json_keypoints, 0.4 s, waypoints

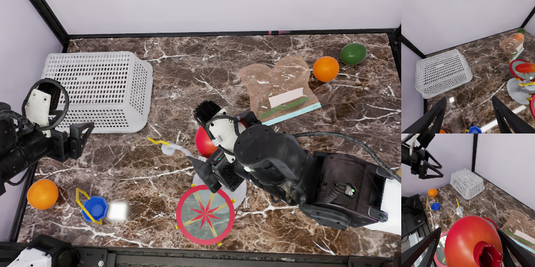R 209 23 334, 55 65 -52, 77 -64 1, 94. L 269 313 291, 75 -28 -60, -35 -94 0, 77. Camera -6 -5 850, 41 8 -91, 4 -100 -7
{"right": {"points": [142.7, -55.6, 396.6, 165.0, 59.2, 333.6, 252.6, -14.1, 334.5]}, "left": {"points": [179.0, 346.6, 362.4, 252.5, 267.8, 290.7, 286.1, 358.7, 290.7]}}

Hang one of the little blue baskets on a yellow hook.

{"right": {"points": [111.5, -92.0, 426.3, 134.3, 23.1, 363.7, 222.1, -51.0, 364.7]}, "left": {"points": [178.9, 346.6, 362.2, 252.2, 267.2, 290.5, 286.2, 359.2, 290.5]}}
